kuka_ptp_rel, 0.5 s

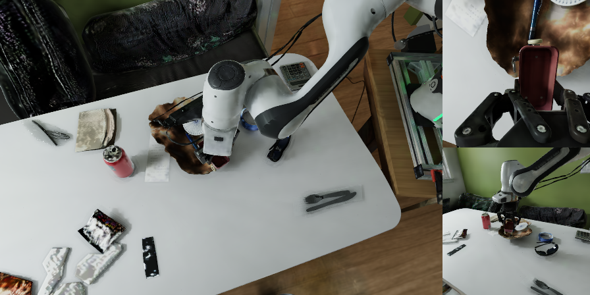R joints 4 51 22 -76 -22 129 -103, 719 261 119, 9 2 -100, -73 -68 -8, 51. Camera 674 623 881, 3 -46 -89, -100 -7 0

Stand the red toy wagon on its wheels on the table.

PTP_REL {A1 1.32, A2 -3.28, A3 2.82, A4 -7.01, A5 -2.55, A6 0.25, A7 -5.33}
GRIP(10.3)
